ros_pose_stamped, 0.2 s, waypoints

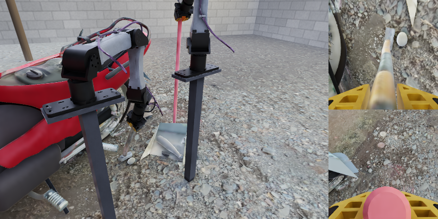R 379 -475 779, 70 -26 -67, -35 -94 -1, 23. L 261 -57 277, 44 0 -90, -88 -22 -43, 23. Camera -531 367 853, 69 -55 -47, -62 -78 0
right_pose: {position: {x: 0.3791, y: -0.4749, z: 0.7789}, orientation: {x: 0.898, y: -0.166, z: 0.402, w: 0.068}}
right_gripper: {position: 0.0232}
left_pose: {position: {x: 0.2605, y: -0.0571, z: 0.2767}, orientation: {x: -0.760, y: 0.609, z: -0.175, w: 0.142}}
left_gripper: {position: 0.0225}

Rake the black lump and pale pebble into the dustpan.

right_pose: {position: {x: 0.3791, y: -0.4750, z: 0.7790}, orientation: {x: 0.898, y: -0.166, z: 0.402, w: 0.068}}
right_gripper: {position: 0.0000}
left_pose: {position: {x: 0.2636, y: -0.0544, z: 0.2745}, orientation: {x: -0.764, y: 0.602, z: -0.175, w: 0.152}}
left_gripper: {position: 0.0000}
